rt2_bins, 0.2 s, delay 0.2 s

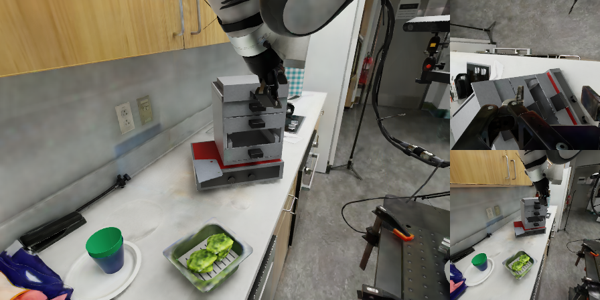R 475 -27 394, -5 -67 -74, -17 74 -65, 68. Camera 241 512 545, 53 -70 -47, -80 -59 -3

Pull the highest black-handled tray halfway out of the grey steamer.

0 143 126 116 101 120 135 59
